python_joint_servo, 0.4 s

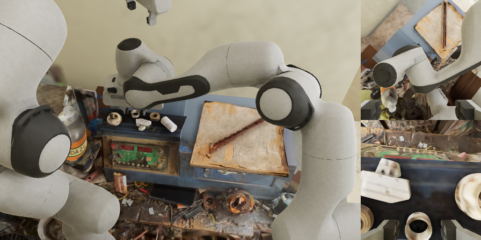R joints 16 33 48 -94 -28 119 -68, 396 247 297, 4 6 -100, -7 100 6, 44. L joints -16 -24 -5 -89 -2 64 70, 313 168 717, 0 0 -100, -73 -68 0, 78. Camera -385 -14 1090, 69 9 -72, 13 -99 0
right.servo_j([0.272, 0.583, 0.834, -1.638, -0.491, 2.079, -1.186])
right.gripper.move(0.044)
left.servo_j([-0.281, -0.425, -0.091, -1.546, -0.039, 1.120, 1.226])
left.gripper.move(0.078)

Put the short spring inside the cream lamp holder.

right.servo_j([0.259, 0.418, 0.880, -1.793, -0.469, 2.121, -1.032])
